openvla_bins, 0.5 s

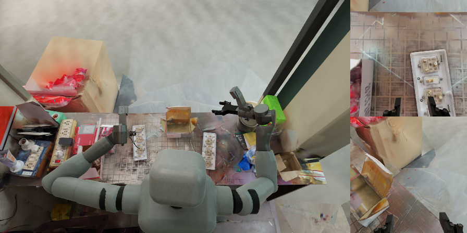R 240 -52 1176, -69 -16 71, 63 -61 48, 70. L -263 99 1203, -2 6 100, 100 -4 2, 41. Camera 1182, 0 -51 -86

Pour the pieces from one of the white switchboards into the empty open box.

112 136 125 127 116 84 255 138 165 129 125 117 105 144
